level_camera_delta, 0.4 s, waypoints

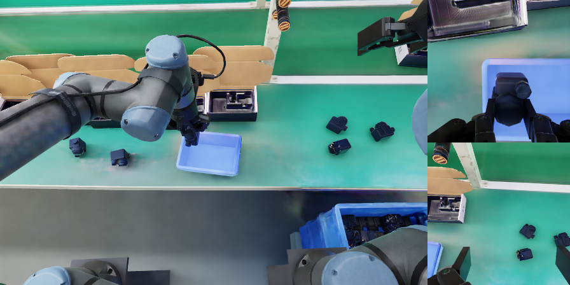R 290 341 354, -3 87 48, 100 1 3, 87. L -107 639 360, 0 100 1, 99 0 -14, 32. Camera 772, -5 89 45, 100 6 0

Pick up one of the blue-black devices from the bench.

R500500500 L505502498500500500468
